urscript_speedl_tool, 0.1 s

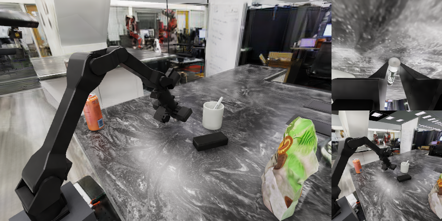R 39 374 660, 35 87 35, -71 0 71, 14. Camera 388, -2 45 89, 100 4 0

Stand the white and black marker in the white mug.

speedl(in_tool([-0.011, 0.021, -0.050, 0.00, 0.02, 0.00]), a=5)
rq_move(237)
